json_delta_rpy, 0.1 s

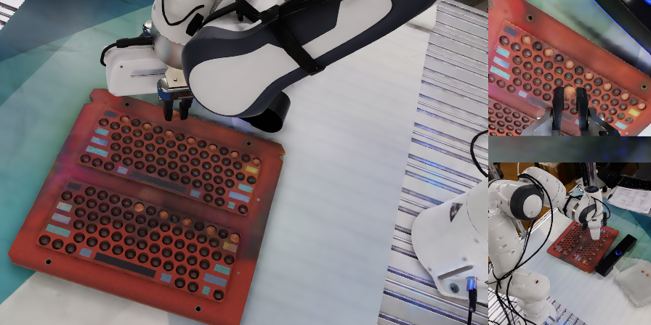R 519 13 108, 2 2 -100, -83 -56 -3, 15. Camera 385 415 733, 1 -50 -87, -93 -31 18

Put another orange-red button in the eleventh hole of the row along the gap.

{"arm": {"position": {"x": 3.9, "y": 14.8, "z": -0.4}, "rotation": {"roll": 0.0, "pitch": 0.0, "yaw": -1.0}, "grip": 0.11}}
